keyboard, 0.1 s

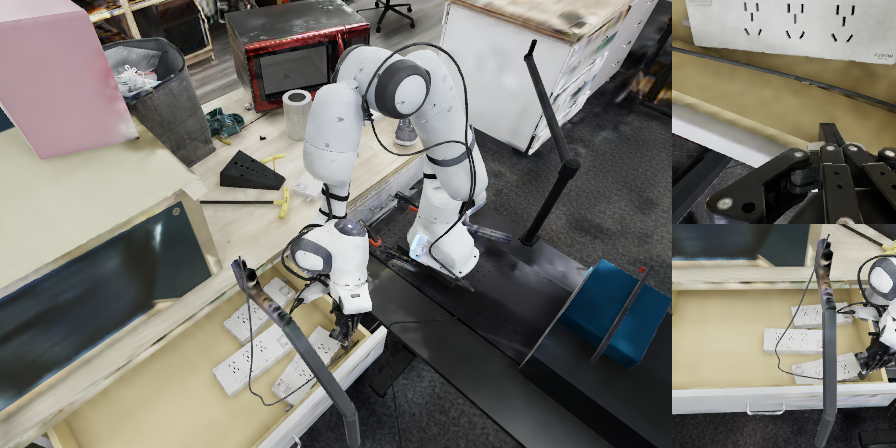R 24 975 430, -3 92 -38, 52 34 78, 0. Camera 921, 0 76 65, 100 0 0

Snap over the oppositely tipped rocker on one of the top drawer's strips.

-
